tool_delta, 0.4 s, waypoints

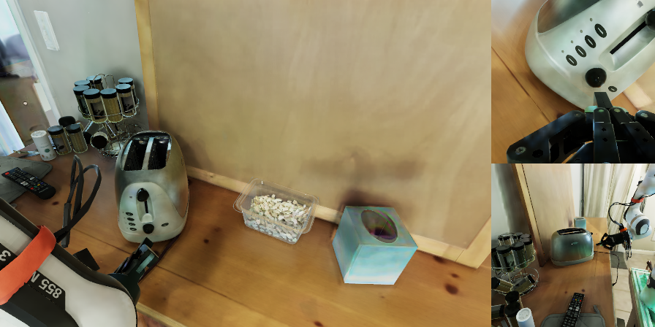R -185 486 360, 8 25 97, 73 -67 12, 0. Camera 549, 3 59 81, 100 -5 0

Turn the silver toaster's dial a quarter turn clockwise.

R506498511501500501540
